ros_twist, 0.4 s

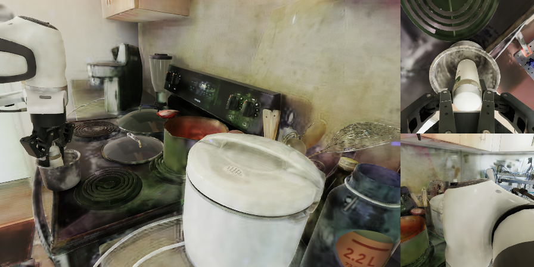R 282 234 68, -10 12 -99, -71 -71 -1, 42. Camera 352 -399 392, 50 77 -39, 85 -52 8

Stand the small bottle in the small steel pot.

twist: {linear: {x: 0.000, y: -0.001, z: 0.001}, angular: {x: -0.01, y: -0.01, z: 0.00}}
gripper: {position: 0.003}
